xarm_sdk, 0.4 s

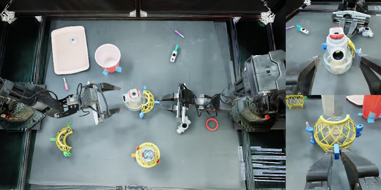R 10 -82 48, 10 96 -26, 99 -10 0, 8. L 8 61 121, 25 -93 -27, -97 -26 -1, 59. Camera -207 -15 934, 27 -1 -96, 0 -100 1
right.set_servo_cartesian([10.0, -81.6, 47.7, -179.9, -74.8, 84.0])
right.set_gripper_position(110)
left.set_servo_cartesian([8.0, 60.7, 120.8, -177.7, -74.4, -77.3])
left.set_gripper_position(842)

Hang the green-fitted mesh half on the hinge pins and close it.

right.set_servo_cartesian([10.9, -74.8, 47.3, -180.3, -74.9, 84.3])
right.set_gripper_position(0)
left.set_servo_cartesian([8.2, 60.6, 120.8, -177.7, -74.5, -77.3])
left.set_gripper_position(850)
